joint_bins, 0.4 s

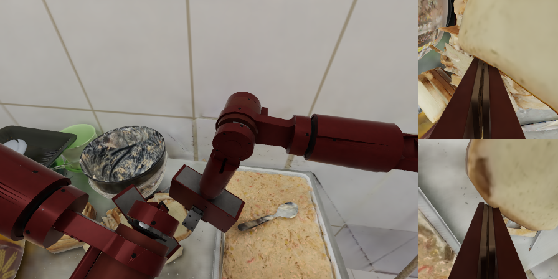R joints 28 102 -3 -63 94 73 -77, 509 31 112, 11 24 -96, 45 85 26, 0. L joints -43 98 17 -105 -89 92 -67, 493 152 110, 39 33 -86, -57 -64 -51, 0. Base. Camera 272 -2 569, 75 0 -66, 0 -100 0

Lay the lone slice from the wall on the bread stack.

127 128 128 128 128 128 128 0 128 128 128 128 128 128 128 0 127 143 128
